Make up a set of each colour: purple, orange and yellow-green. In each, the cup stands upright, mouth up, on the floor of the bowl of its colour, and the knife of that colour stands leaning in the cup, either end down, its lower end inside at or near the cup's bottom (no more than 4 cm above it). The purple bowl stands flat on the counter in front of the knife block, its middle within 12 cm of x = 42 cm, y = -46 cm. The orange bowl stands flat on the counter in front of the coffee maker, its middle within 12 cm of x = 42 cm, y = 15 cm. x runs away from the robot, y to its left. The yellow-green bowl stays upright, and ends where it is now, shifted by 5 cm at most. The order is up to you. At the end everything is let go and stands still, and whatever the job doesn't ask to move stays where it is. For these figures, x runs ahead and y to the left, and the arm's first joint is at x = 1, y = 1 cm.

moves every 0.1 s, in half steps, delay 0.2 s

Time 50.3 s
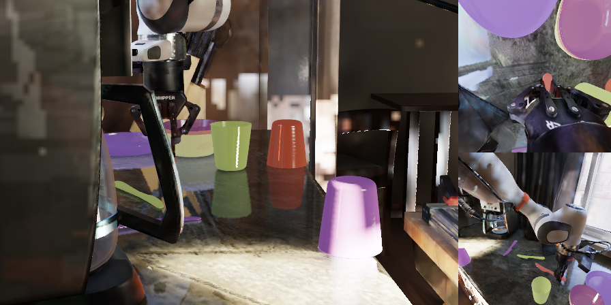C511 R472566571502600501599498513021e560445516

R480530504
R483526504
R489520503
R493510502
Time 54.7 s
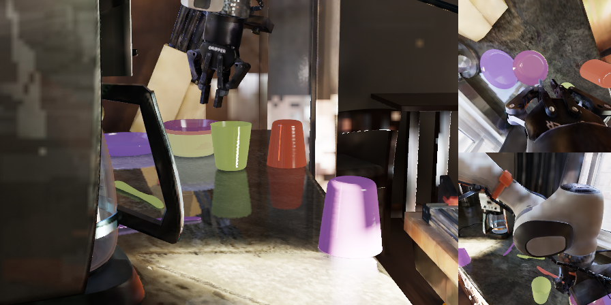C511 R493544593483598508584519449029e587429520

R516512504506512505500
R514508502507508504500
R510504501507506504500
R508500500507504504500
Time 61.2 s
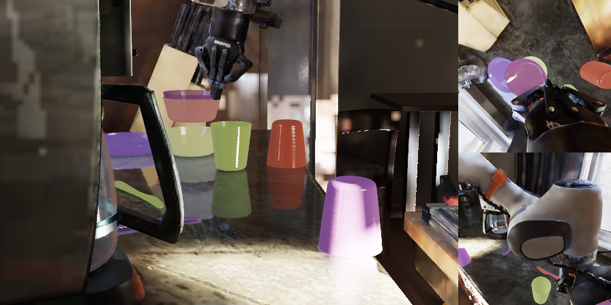C511 R494541596481597512580522444003e590428520

hold
R500522500
R500546500
R500566500
R497578500
R496570502
R496556502503498506498
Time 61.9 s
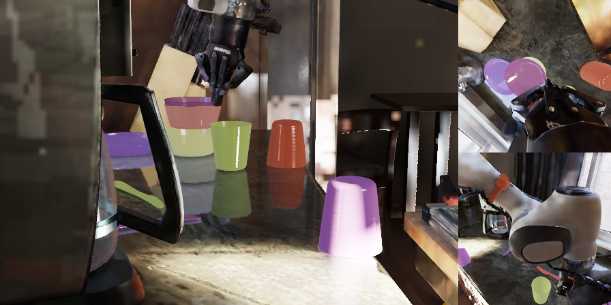C511 R495547595483598512580520443003e586429520

R496540504503496506498
R499530504502496507498
R499518504502498507498
R499512504502498507498
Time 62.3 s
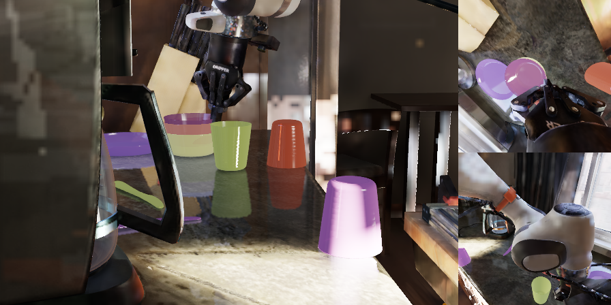C511 R494554595484598512580520444003e581431520

R500508503502498507498
R499506501500498508498
R500506503500498508498
R500506503500498508498
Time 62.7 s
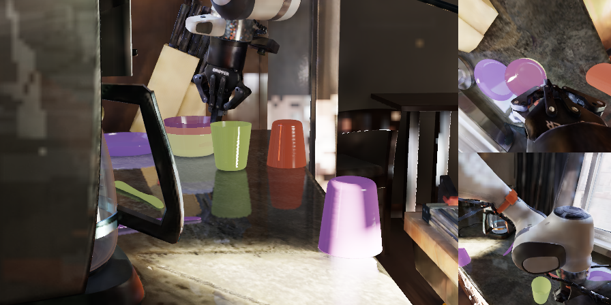C511 R494555596484598513580520444003e580432520

R503506500500498506514
R503504500500498503514
R501500496499500501511
R501498496
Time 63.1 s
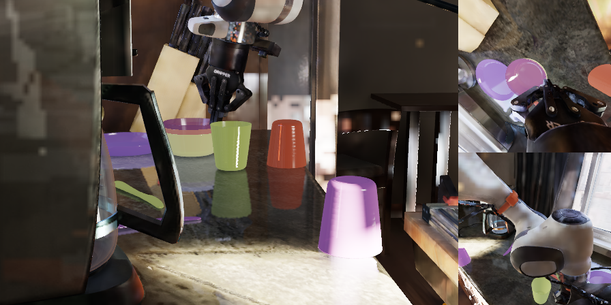C511 R494556596481597513580523445015e580432520

R501498496
R501498496
R501498496
R503498497
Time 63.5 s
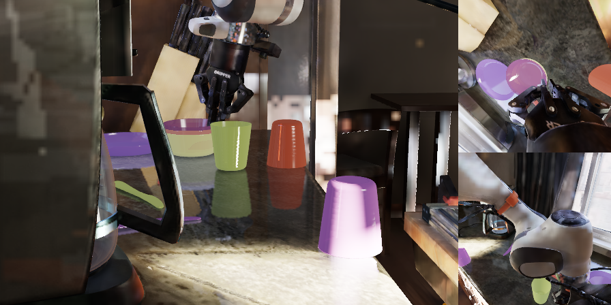C511 R494556596481597513580523444017e580432520

R501498499
R501498499
R501496499
R503494497
R504492496
R504494496
R503496497
R504498498
hold
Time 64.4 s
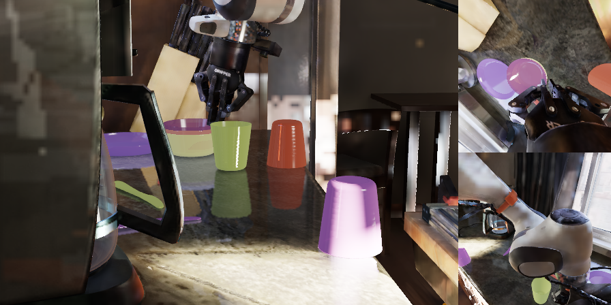C511 R494555596480597512580523444017e581432520

R504502498501500499484
R503500500501500499484
R503500500501500499488
hold
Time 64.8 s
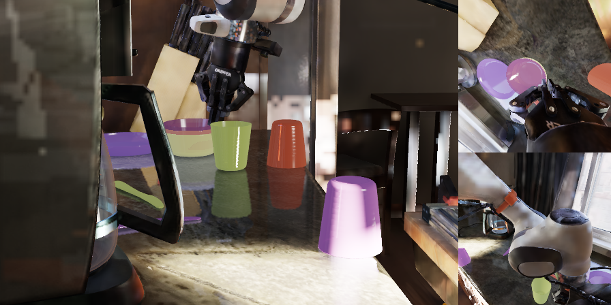C511 R494555596480597512580523444003e581431520

hold
hold
hold
hold
